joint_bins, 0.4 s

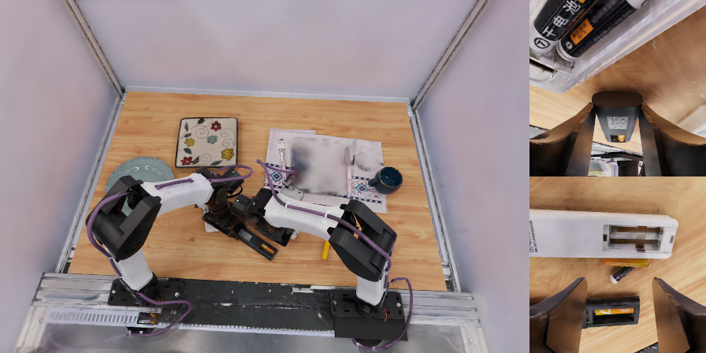R joints 61 108 73 -62 23 91, 184 -54 38, 29 -30 -91, -50 -86 12, 57. L joints -38 103 57 -43 11 -97, 195 66 14, -11 -16 -98, 85 -53 -1, 39. Camera -106 -17 937, 47 1 -88, 4 -100 1

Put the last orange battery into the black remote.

128 128 126 131 128 128 160 128 128 128 128 128 128 67
